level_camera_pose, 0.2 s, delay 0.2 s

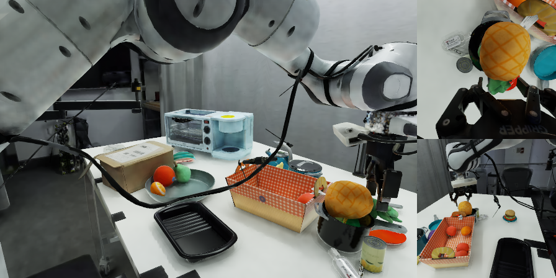R 385 305 554, -2 100 0, 26 0 97, 74. Camera 421, -1 25 97, 100 2 0
R596576389498600500526500597074

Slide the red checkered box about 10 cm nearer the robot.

R589556392499600501534499594074
